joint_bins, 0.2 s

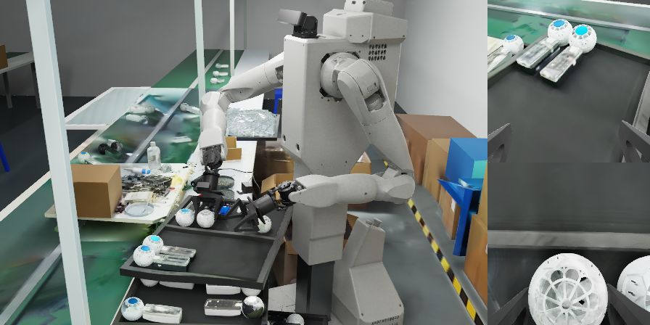R joints -57 -36 91 104 -72 -41 -17, 495 72 114, 29 49 -82, 86 -51 0, 63. L joints -30 4 2 -125 4 26 1, 455 241 163, 93 -2 -36, -3 -100 -1, 89. Camera 936 1632 907, -33 -88 -34, -94 35 0

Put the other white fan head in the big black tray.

126 128 132 128 126 129 126 212 128 128 128 128 128 128 128 253
